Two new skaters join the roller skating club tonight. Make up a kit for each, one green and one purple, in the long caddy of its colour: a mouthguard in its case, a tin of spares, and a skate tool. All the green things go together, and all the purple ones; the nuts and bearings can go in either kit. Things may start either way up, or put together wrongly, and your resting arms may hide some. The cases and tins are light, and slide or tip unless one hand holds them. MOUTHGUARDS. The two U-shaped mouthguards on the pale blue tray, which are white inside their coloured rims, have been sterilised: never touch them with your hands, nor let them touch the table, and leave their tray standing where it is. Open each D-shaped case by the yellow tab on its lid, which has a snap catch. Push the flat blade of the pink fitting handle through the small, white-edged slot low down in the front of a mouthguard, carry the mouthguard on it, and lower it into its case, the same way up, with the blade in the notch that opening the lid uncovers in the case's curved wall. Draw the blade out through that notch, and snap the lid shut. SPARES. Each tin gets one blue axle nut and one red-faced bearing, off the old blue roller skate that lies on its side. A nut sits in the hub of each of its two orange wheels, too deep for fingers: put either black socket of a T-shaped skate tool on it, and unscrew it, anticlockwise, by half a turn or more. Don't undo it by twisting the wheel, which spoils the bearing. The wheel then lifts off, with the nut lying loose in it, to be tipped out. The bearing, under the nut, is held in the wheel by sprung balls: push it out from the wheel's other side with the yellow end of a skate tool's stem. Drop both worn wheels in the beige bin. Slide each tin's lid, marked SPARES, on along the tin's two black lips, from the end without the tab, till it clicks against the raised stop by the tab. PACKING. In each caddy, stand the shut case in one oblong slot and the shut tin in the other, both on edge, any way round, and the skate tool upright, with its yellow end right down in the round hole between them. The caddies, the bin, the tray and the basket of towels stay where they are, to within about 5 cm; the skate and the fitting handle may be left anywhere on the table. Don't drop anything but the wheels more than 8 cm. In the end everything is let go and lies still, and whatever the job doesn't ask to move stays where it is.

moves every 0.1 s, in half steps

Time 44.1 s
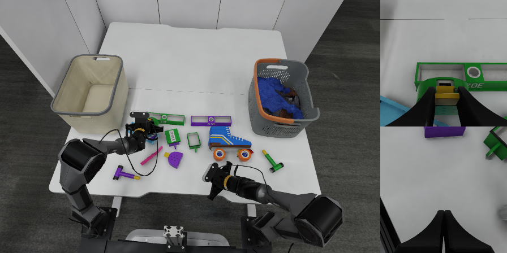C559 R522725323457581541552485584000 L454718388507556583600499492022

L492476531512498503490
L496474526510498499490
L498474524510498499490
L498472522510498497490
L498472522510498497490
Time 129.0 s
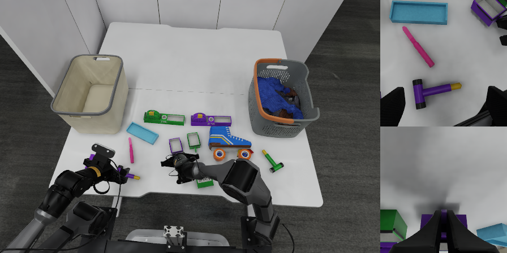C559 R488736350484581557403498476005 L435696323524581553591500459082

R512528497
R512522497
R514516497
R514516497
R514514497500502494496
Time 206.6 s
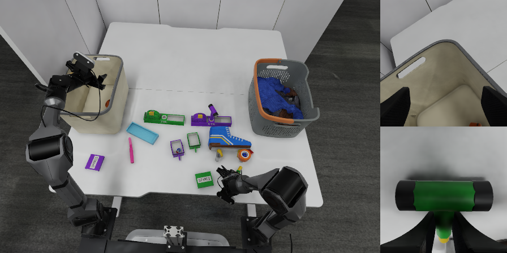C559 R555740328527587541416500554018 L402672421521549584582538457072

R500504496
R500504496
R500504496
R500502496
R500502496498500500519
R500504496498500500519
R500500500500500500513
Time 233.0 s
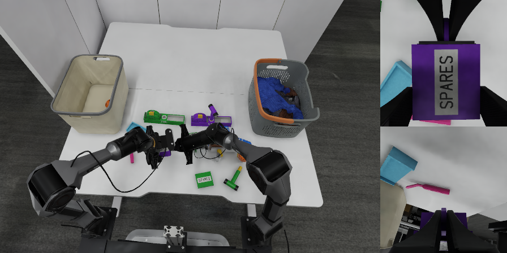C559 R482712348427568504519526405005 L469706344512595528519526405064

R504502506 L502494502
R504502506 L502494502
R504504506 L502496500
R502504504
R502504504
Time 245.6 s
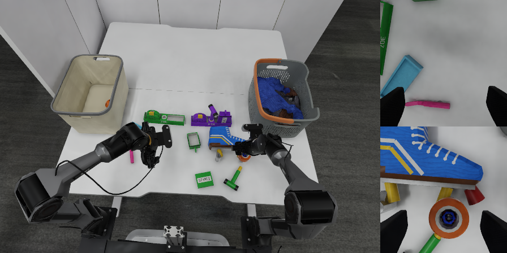C559 R562714349494595530600504508078 L468692340513595529519527406082

R512500475485498487500
R505504488494500494500
R502504494
R502502494
R502502494
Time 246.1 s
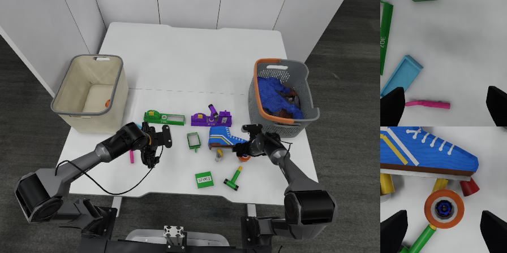C559 R563714348497596526600501508078 L468692340513595529519527406082

R500502494
hold
hold
hold
hold
R500516502
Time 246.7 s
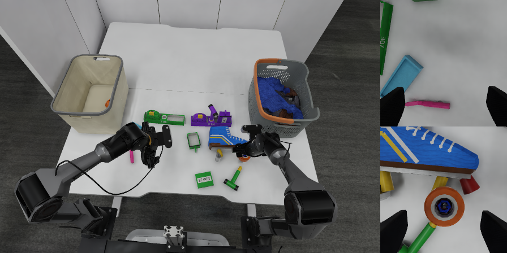C559 R563714347498597525600500508078 L468692340513595529519527406082

R502532504
R503552508
R503564510
R501558510
R503544510
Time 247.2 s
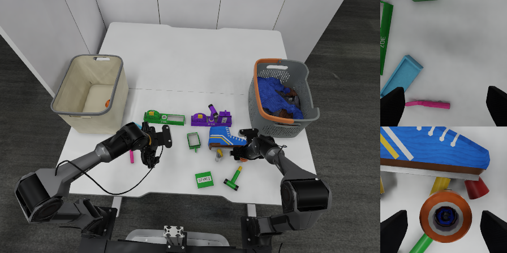C559 R563724348497597524600500509078 L468692340513595529519527406082

R503530508
R502522506
R504512504
R504506504
R504504502502502500464
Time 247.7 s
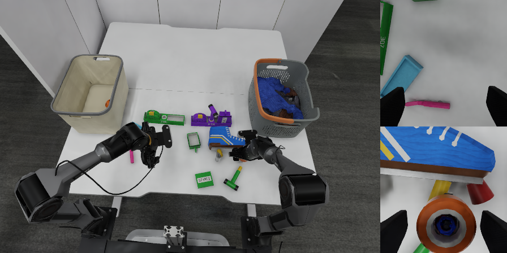C559 R563727348497597524600500509071 L468692340513595529519527406082

R504504502502502500464
R504502502502502500478
R502502502502502502489
R502502500502502500489
R502502500500500500489
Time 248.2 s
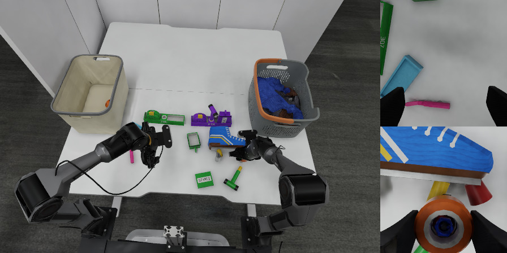C559 R563727349498597525600500509054 L468692340513595529519527406082

hold
hold
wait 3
R502494500 L508500501491486491496
R502486500 L516498503485470481500
R502470500 L529496506473444464500
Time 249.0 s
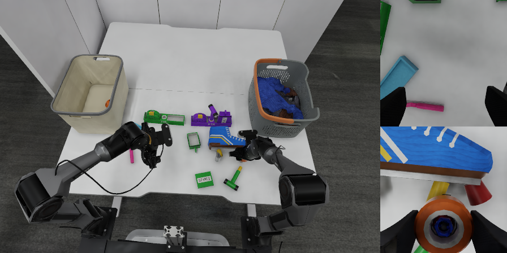C559 R563727349498597525600500508054 L469692339516595526529521406080

R502456498 L537494511464424455500
R500446500 L545496511454414449500
R498444500 L551494514452412449500
R496452502 L553492514448412450500
R496458502 L553490516444412452500
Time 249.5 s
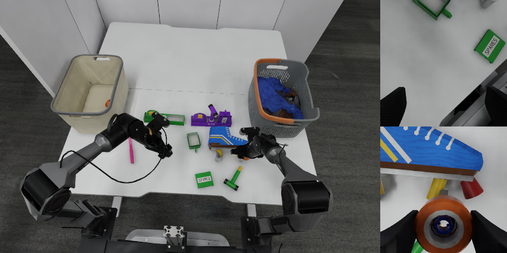C559 R564721348498597524600500508054 L477691339536593510576478439080

R470458500505500510490 L551490516440414454500
R446454500507502519490 L551490516439414457500
R404438497511504533490 L551490516435416459500
R371424496511506545490 L550490518431418459500
R349414491508508554490 L550492518427420461500
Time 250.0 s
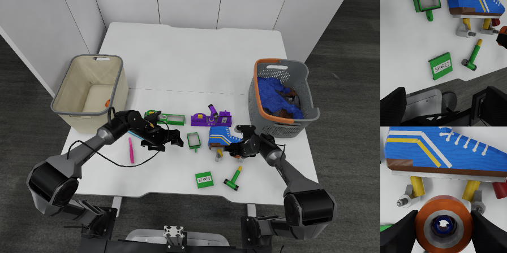C559 R549713347483594528598517505054 L487689341559581499581442507080

R343410490504508558490 L547494516425424464500
R340408486499506560490 L545496515419426466500
R340406486495504561490 L545498513415428468500
R363414486492502553490 L543498515413430468500
R385424487491502545490 L543498515412432471500
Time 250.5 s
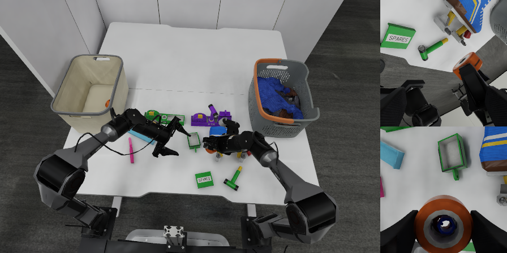C559 R520698346451582529586551498054 L497687342578563493547450573080

R427450489494500529490 L543498515410436471500
R459470491495498514490 L545496515406440471500
R479482494498498506490 L539498513418450476500
R486482495 L531500512430458481500
R488484495 L519502509457474489500
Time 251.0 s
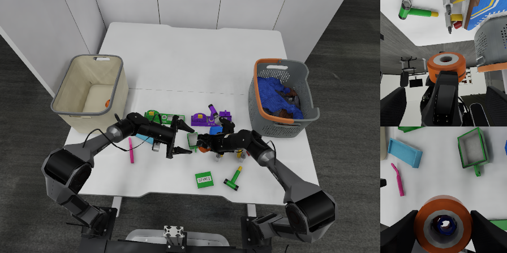C559 R514695345446579527582558495054 L504686344589545495509493599080

R488484497 L510506505476488496500
R492486497 L504508504488496499500
R494488496 L504510502494498500500
R496492498 L502508502
R498494498 L502506502
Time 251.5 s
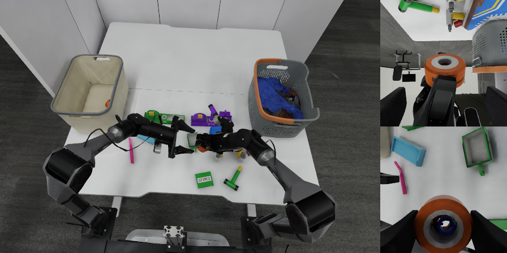C559 R513694345445579527581558497054 L505686345590544496505499600080

R500496500 L502506502
L502504502
hold
hold
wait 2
L522510500
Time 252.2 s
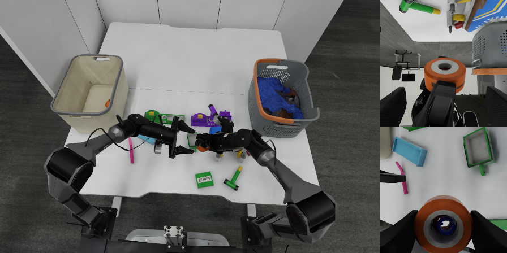C559 R513693345444579527581559497054 L506687345590544495505501600080

L546520499500500498500
L556524500
L556522502
L544514503506500496500
L536508503506500496500
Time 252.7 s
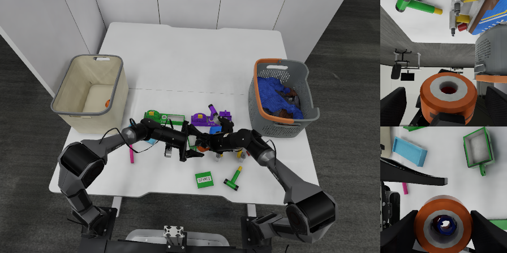C559 R513693345444579527581559497054 L515693344590543495504503600080

L522502504
L512498503
L504494504504500500463
L502494504504502500463
L500494502504502500478
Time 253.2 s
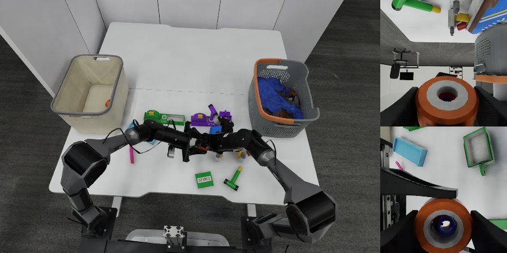C559 R513693345444579527581559497054 L517694344590543496504502600054

L500494502504502500490
L500494502504502500490
L500496500504502500490
hold
hold
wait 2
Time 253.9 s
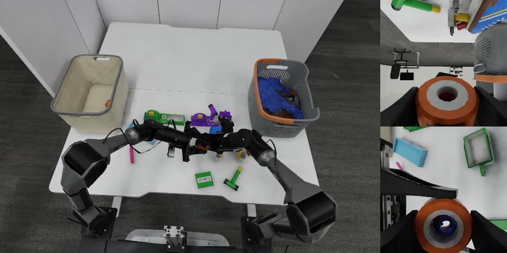C559 R513693345444578527581559497054 L518693344590543496504502600054

R500502500500498500519
R500502500500498500519
R500502498500498500512
hold
hold
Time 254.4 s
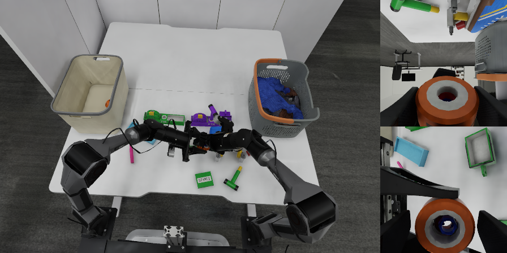C559 R513693345444578527581559498071 L518693344590543496505499600054

hold
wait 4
R516480493
R533460485
R545440481
R551430482
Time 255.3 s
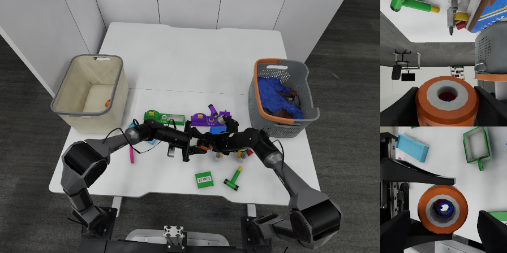C559 R517687342443578525581559498071 L518693344590543496505500600054

R543462485511490487500 L491518519506498504490
R537498487518478473500 L485538537515498507490
R539534485531454454500 L473572566527498516490
R543554483539436439500 L461602593536496523490
R545562479541424431500 L456616608542498527490
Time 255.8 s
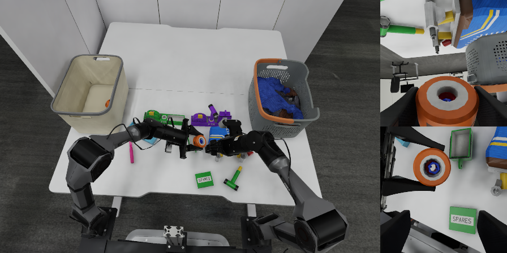C559 R526690337457587524589536529071 L513704353587550502505488599054

R547564482543418429500 L454616610546502529490
R547560486539416431500 L458612603544506529490
R545556489535414433500 L459604599544508527490
R543554489531410435500 L468584579536508521490
R543554489527408436500 L474564560527506518490
